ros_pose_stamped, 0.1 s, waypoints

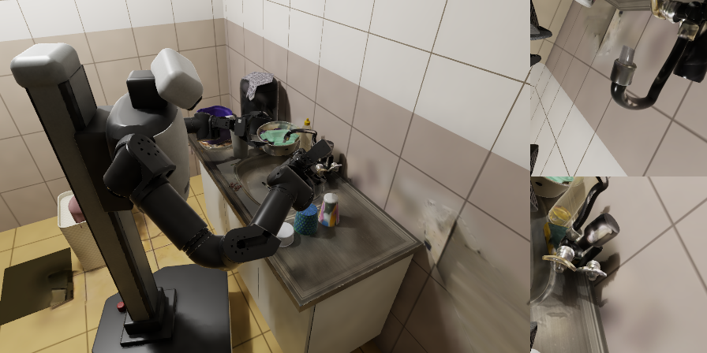R 549 73 236, 55 68 -48, 45 -73 -51, 92. L 416 301 265, 85 -52 5, 19 39 90, 92. Camera 228 -883 936, 11 79 -60, 99 -13 0
right_pose: {position: {x: 0.5490, y: 0.0732, z: 0.2356}, orientation: {x: -0.853, y: -0.113, z: -0.371, w: 0.351}}
right_gripper: {position: 0.0923}
left_pose: {position: {x: 0.4159, y: 0.3007, z: 0.2646}, orientation: {x: 0.512, y: 0.462, z: 0.205, w: 0.695}}
left_gripper: {position: 0.0924}

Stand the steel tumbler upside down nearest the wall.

right_pose: {position: {x: 0.5253, y: 0.0680, z: 0.2649}, orientation: {x: -0.812, y: 0.006, z: -0.341, w: 0.473}}
right_gripper: {position: 0.0924}
left_pose: {position: {x: 0.4165, y: 0.3009, z: 0.2644}, orientation: {x: 0.513, y: 0.463, z: 0.204, w: 0.693}}
left_gripper: {position: 0.0922}
